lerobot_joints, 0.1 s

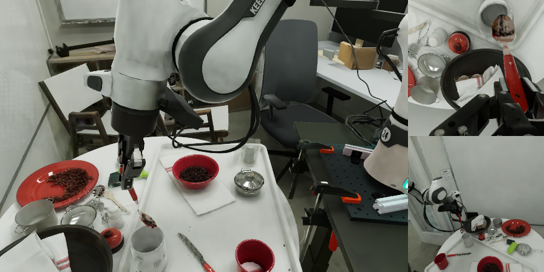R joints 9 25 9 -118 -4 157 -9, 624 207 304, 23 11 -97, -50 87 -2, 18. Camera 434 572 638, 9 -85 -52, -99 -10 0
{"j1.pos": 9.0, "j2.pos": 24.9, "j3.pos": 8.9, "j4.pos": -118.2, "j5.pos": -3.5, "j6.pos": 157.2, "j7.pos": -9.2, "grip.pos": 21}

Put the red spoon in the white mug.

{"j1.pos": 7.9, "j2.pos": 28.7, "j3.pos": 9.8, "j4.pos": -113.5, "j5.pos": -2.7, "j6.pos": 155.5, "j7.pos": -11.4, "grip.pos": 0}
